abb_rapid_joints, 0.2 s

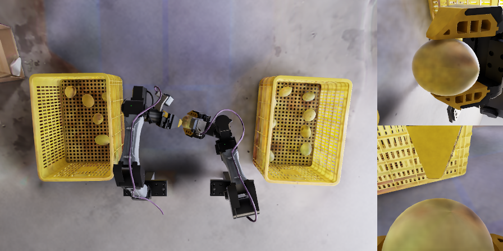R joints 12 102 40 22 -56 -33, 335 3 288, 24 90 -35, 96 -27 -2, 58. L joints -2 123 96 -82 55 23, 349 60 326, -22 -82 -53, -13 -52 85, 83. Camera 489 -1 1500, -14 0 -99, 0 -100 0
T_ROB_R: MoveAbsJ [12.5,101.7,40.5,22.0,-56.2,-33.0], vmax, fine, tool0;
T_ROB_R: g_MoveTo 57.9;
T_ROB_L: MoveAbsJ [-2.1,123.1,96.0,-81.9,55.4,22.6], vmax, fine, tool0;
T_ROB_L: g_MoveTo 83.4;

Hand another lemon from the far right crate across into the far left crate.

T_ROB_R: MoveAbsJ [12.4,101.7,40.5,21.5,-55.8,-33.3], vmax, fine, tool0;
T_ROB_R: g_MoveTo 51.9;
T_ROB_L: MoveAbsJ [-2.3,123.6,95.9,-81.7,56.0,22.8], vmax, fine, tool0;
T_ROB_L: g_MoveTo 84.2;
